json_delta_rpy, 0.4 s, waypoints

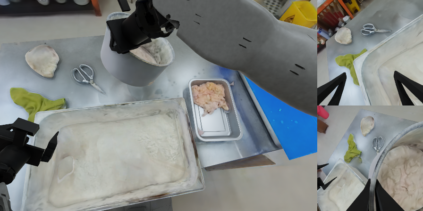R 639 -1 335, 27 61 -75, 62 -70 -34, 8. L 451 239 190, 79 -3 -62, -34 -85 -39, 89. Camera 321 -70 663, 37 -11 -92, -8 -99 8

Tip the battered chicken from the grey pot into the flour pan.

{"right": {"position": {"x": -59.4, "y": 20.9, "z": 48.6}, "rotation": {"roll": 7.8, "pitch": 2.1, "yaw": 6.9}, "grip": 0.00}, "left": {"position": {"x": 0.0, "y": -0.3, "z": 0.0}}}
